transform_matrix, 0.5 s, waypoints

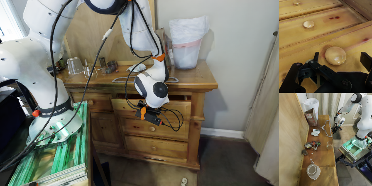R 434 108 -174, 1 66 -75, -76 49 43, 85. Camera 208 -583 347, 24 85 -46, 94 -32 -11
matrix: -0.652 -0.758 0.007 0.434 -0.568 0.494 0.658 0.108 -0.502 0.426 -0.753 -0.174; gripper: 0.085

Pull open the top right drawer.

matrix: -0.648 -0.762 0.011 0.440 -0.565 0.490 0.663 0.113 -0.511 0.423 -0.748 -0.186; gripper: 0.045
